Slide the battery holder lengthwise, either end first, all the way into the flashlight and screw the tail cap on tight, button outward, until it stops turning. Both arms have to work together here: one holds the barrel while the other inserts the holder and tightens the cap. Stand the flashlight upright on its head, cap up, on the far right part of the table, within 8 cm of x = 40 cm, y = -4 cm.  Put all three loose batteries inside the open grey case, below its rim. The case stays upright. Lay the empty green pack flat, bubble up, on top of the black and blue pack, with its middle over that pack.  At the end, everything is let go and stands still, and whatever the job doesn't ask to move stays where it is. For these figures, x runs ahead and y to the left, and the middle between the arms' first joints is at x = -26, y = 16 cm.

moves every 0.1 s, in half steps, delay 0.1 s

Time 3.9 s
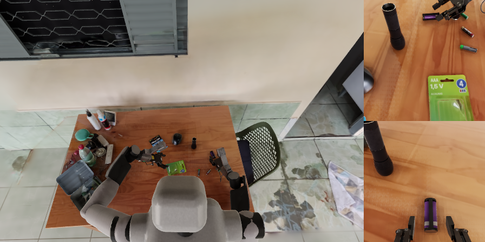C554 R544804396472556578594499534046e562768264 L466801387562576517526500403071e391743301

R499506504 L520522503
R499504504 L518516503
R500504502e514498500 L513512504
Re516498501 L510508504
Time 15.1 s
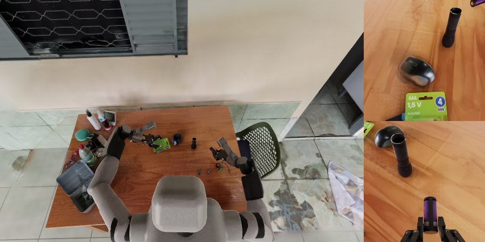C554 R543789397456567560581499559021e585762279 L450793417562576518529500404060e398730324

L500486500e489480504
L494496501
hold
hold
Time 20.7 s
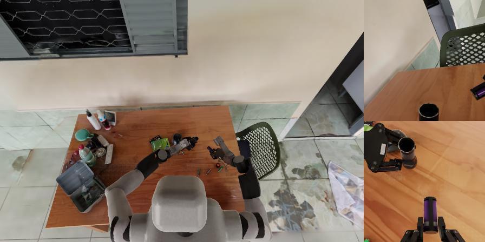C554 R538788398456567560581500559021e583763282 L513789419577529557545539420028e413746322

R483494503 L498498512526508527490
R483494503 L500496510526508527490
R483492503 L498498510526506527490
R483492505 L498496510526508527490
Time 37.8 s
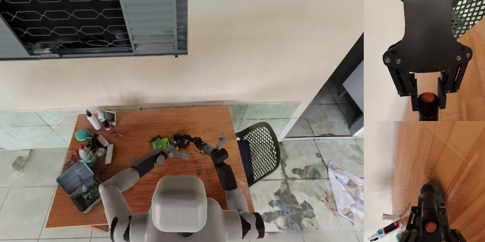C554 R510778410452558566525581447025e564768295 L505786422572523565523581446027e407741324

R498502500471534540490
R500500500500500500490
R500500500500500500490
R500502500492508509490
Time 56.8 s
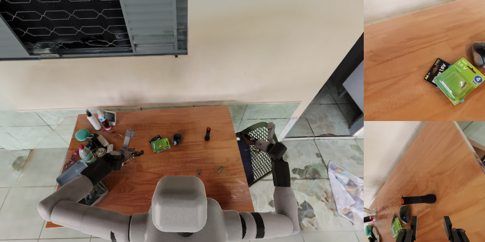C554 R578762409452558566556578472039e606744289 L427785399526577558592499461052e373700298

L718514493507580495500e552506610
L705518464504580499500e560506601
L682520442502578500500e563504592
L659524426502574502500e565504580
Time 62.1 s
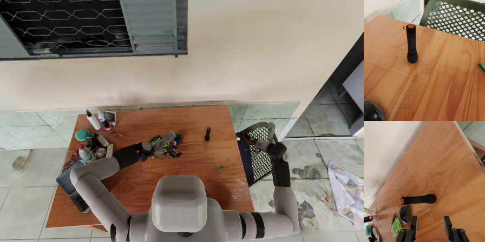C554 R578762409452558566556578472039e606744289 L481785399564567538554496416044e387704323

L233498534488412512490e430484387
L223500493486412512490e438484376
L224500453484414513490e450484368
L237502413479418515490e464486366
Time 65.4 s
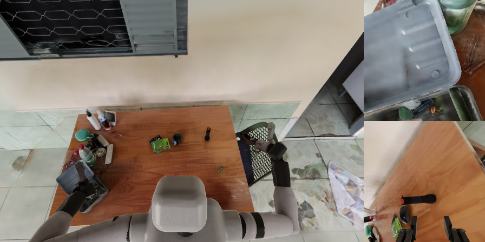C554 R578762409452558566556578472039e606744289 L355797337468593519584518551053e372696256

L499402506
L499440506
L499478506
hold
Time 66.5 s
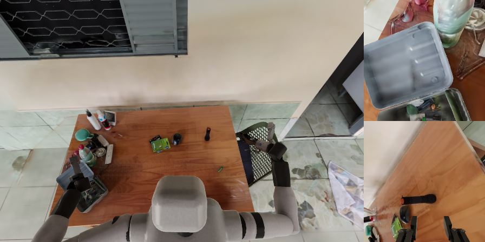C554 R578762409452558566556578472039e606744289 L356783340468592521585518549053e374696252

L538512565499520506500e481502564
L550514577499526508500e481504578
L566520586499530508500e483508590
L585524596499534508500e488514604
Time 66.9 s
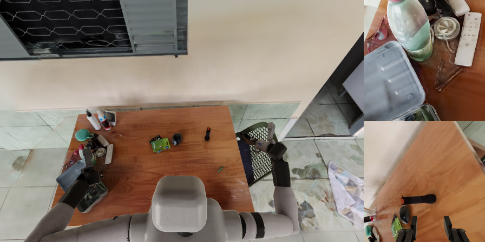C554 R578762409452558566556578472039e606744289 L365785354467591526591523536053e370697265

L607528599501536506500e495518613
L629534599501538504500e506524619
L648538594502540502500e517530625
L670540586504544501500e529536627
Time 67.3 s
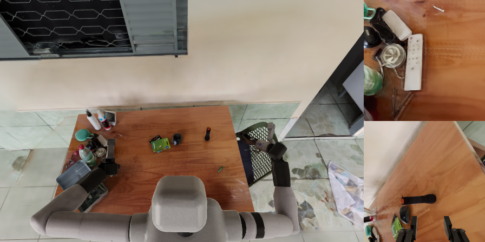C554 R578762409452558566556578472039e606744289 L387790374471589535596526512053e371701287

L690542573504544499500e544544625
L709540558505544497500e558550622
L724536542505544493500e570554615
L735532524506542489500e581556605
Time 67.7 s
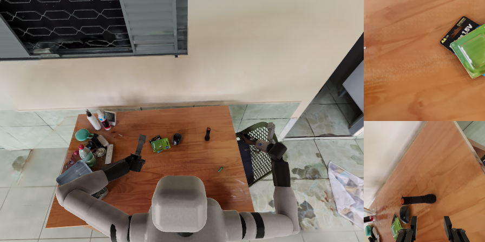C554 R578762409452558566556578472039e606744289 L426797388484588545595525483053e380709311

L739524504507540485500e592556593
L740516482507538483500e600556580
L735506465507536483500e604554568
L730498450505534483500e608552555
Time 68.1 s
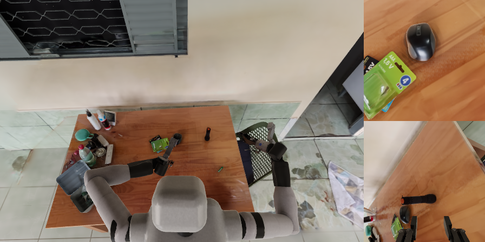C554 R578762409452558566556578472039e606744289 L473801388506586551589518459053e397720329

L715488439505532481500e606548542
L696480432504528478500e601540529
L675476428503524480500e594534520
L652472431503520482500e585530512
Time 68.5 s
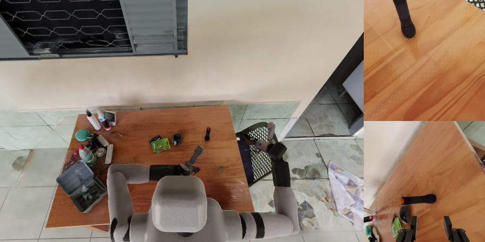C554 R578762409452558566556578472039e606744289 L514798376529582550581508441053e417729338

L627472434501518484500e574524507
L599474446500514488500e559518502
L571478461502510490500e544512501
L543486477501506494500e526508500
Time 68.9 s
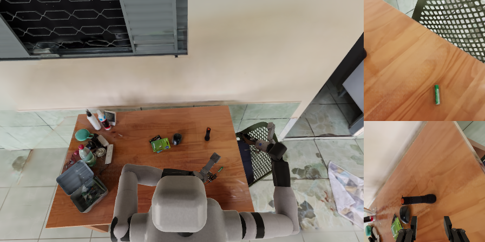C554 R578762409452558566556578472039e606744289 L537792365542578547574501432053e431733339

L518496491e512504500
L504502499
hold
hold
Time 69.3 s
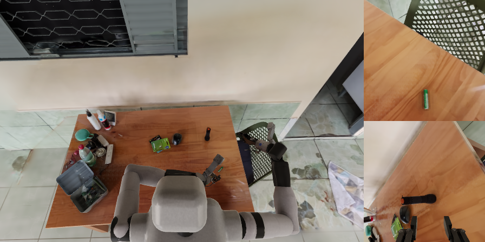C554 R578762409452558566556578472039e606744289 L541791363544577547572500431053e434734339

hold
L512518512505498495479
L526534527510500491479
L528548527510500491486
L528548529510500491500
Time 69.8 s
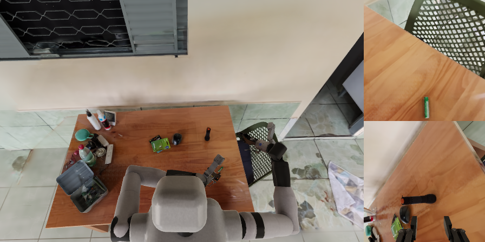C554 R578762409452558566556578472039e606744289 L545794367548572550573500431034e435735338

L526548525508500491500
L526548527510500491500
L524542524507500495500
L523538522
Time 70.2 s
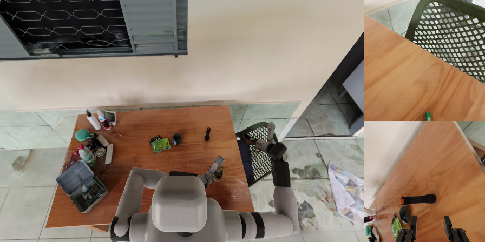C554 R578762409452558566556578472039e606744289 L550803373552565555573500431032e439739336

L519526517e521520485
L514520513e515520486
L508512503
L504502503
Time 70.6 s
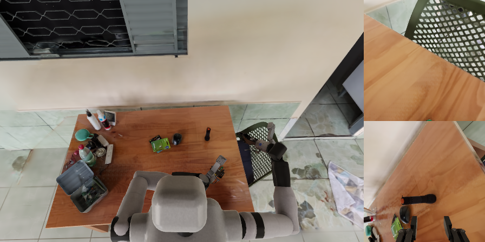C554 R578762409452558566556578472039e606744289 L553808376552565555573500431032e443742334

L502498500500500498468
L502500500500500498468
L500500500500500500480
L500500500500500500491
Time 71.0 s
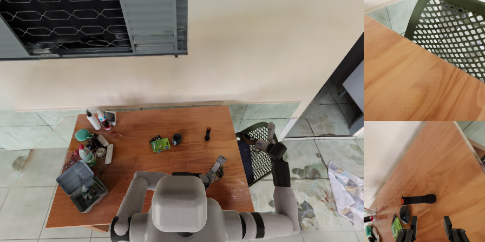C554 R578762409452558566556578472039e606744289 L554808376553564555573500431010e443742334

L500500500500500500491
L500500500500500500491
L500458500
L500414500
L506386503
L504386501
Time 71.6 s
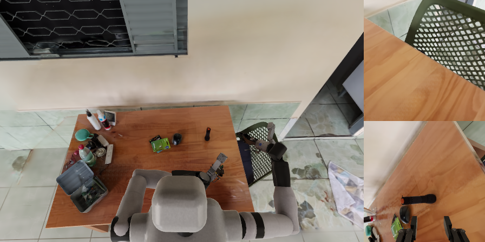C554 R578762409452558566556578472039e606744289 L553798376552565555573500432010e442739336

L504430501
L504472501
hold
hold
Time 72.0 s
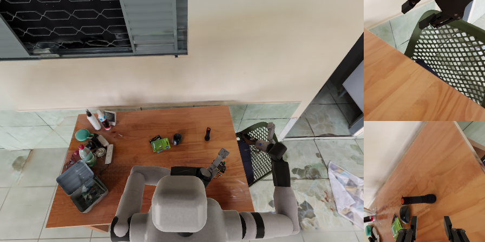C554 R578762409452558566556578472039e606744289 L554787376553564556573500431010e440736339

L493502503e496498501
L473510516501498504491e485494504
L444518533502494511491e471488505
L415524548503490517491e456482507
L386526564503488521491e442474508
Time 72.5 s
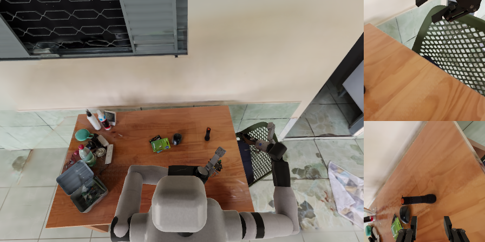C554 R578762409452558566556578472039e606744289 L546789381548566558575504434010e436734339

L355528575502484523491e428466506
L327522584504480525491e415458502
L303516584503476529491e408452494
L279504580501472531491e401444485
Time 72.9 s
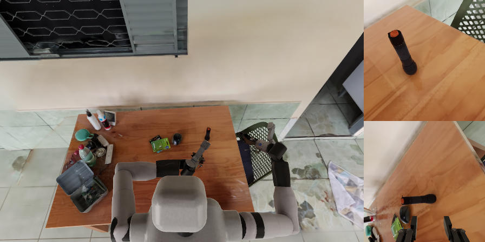C554 R578762409452558566556578472039e606744289 L516794396529572563580518443010e421727339

L260492573501470529491e395438474
L246478560501466529491e391434461
L235468540497462528491e393432447
L233456519496460524491e396432434
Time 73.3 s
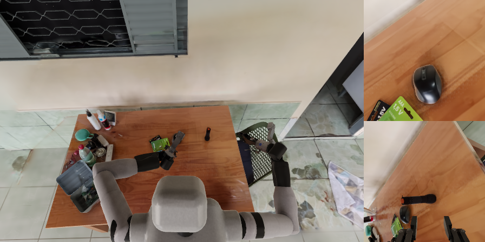C554 R578762409452558566556578472039e606744289 L467792408499575566586534462010e401715333

L233448497497458520491e401434416
L239446470495456515491e407440403
L254446444494456511491e419448391
L274448423495456507491e431458381
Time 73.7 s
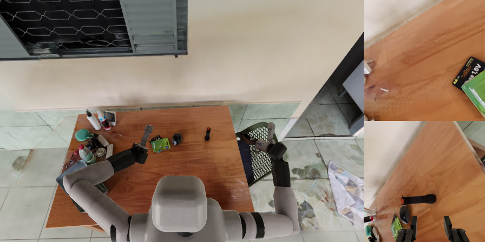C554 R578762409452558566556578472039e606744289 L415783406471576558588545486010e382703316

L297454405493454503491e444470375
L325462387494456497491e457480371
L352472379495458491491e470492369
L379486374496460487491e481504371
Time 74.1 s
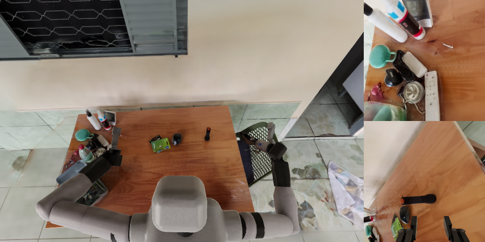C554 R578762409452558566556578472039e606744289 L376775385455579542589545512010e371698292

L407494377496462485491e495514377
L433504379497466483491e503520387
L456512389499470480491e512530395
L478516403502474478491e518536406
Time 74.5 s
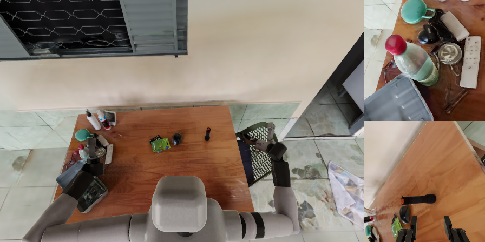C554 R578762409452558566556578472039e606744289 L358774360455585528587536533010e370700268

L490518417501476480491e522536421
L502520429501480480491e523534435
L507520444501484482491e524532445
L509518457502488486491e522526457
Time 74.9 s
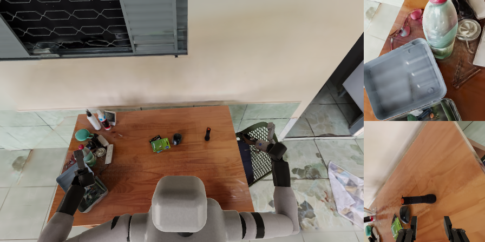C554 R578762409452558566556578472039e606744289 L356778344463590522585523547010e374707253

L511512471502492490491e515520470
L509508483501496494491e509512481
L505504495e505506493
L502502498
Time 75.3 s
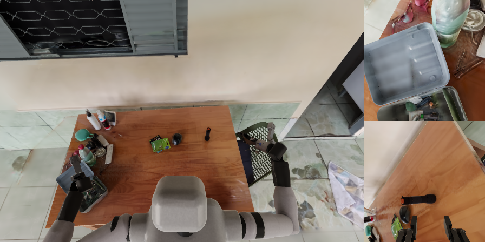C554 R578762409452558566556578472039e606744289 L358780339468592521584518552010e377710247

hold
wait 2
L502526500
L502552500
L503566496
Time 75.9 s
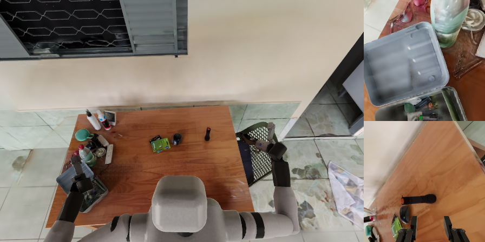C554 R578762409452558566556578472039e606744289 L358783339468592522584518551010e377710247

L501566496e486470522
L501564496e483462530
L497564491
L497550491
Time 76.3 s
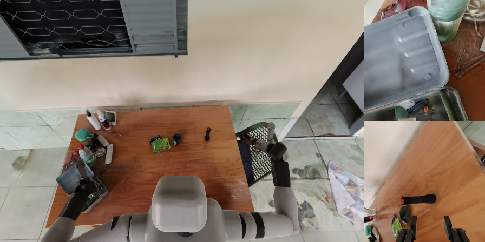C554 R578762409452558566556578472039e606744289 L358796340468592522584517552010e374706251

L499534494
L498516498498500500514e493480517
L498506498498500500510e494482513
L499504496498500500507
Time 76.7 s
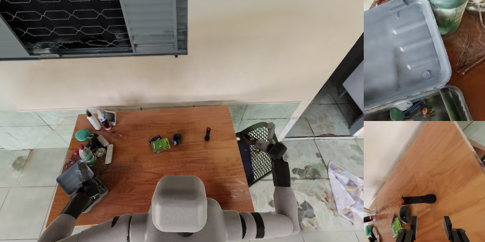C554 R578762409452558566556578472039e606744289 L358801339468592521584517551015e373704255

hold
hold
hold
L500462502
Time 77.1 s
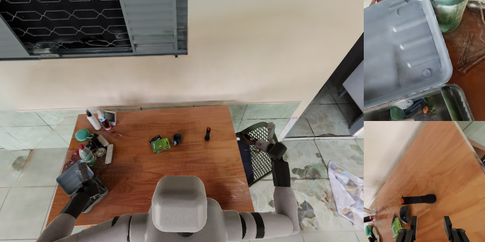C554 R578762409452558566556578472039e606744289 L358802339468593520584518551019e373703255

L500424502
L499402506504500501533
L499402506504500501533
L499440506504500501522
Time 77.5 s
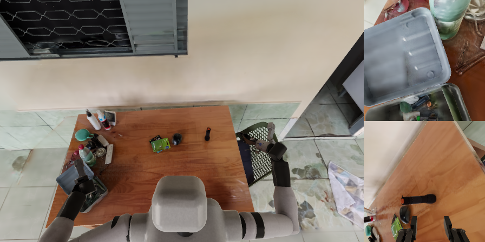C554 R578762409452558566556578472039e606744289 L358788338469593520584518551038e375704250

L499478506504500501505e501492496
Le498490502
hold
hold
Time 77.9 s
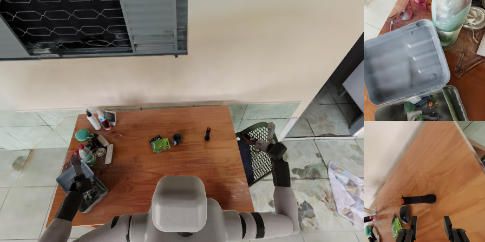C554 R578762409452558566556578472039e606744289 L358783339468592521584517552051e375704248

hold
hold
hold
hold
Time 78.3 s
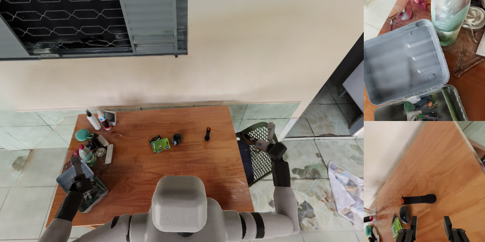C554 R578762409452558566556578472039e606744289 L358783339468592521584517552051e375704248

hold
hold
hold
hold
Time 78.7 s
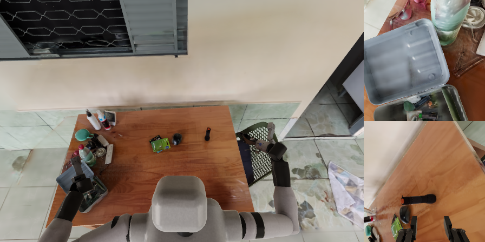C554 R578762409452558566556578472039e606744289 L358783339468593521584517552051e375704248

hold
hold
hold
hold
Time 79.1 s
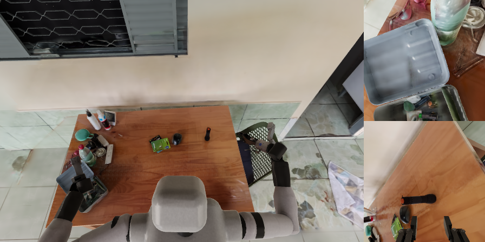C554 R578762409452558566556578472039e606744289 L358783339468593521584517552051e375703248

done
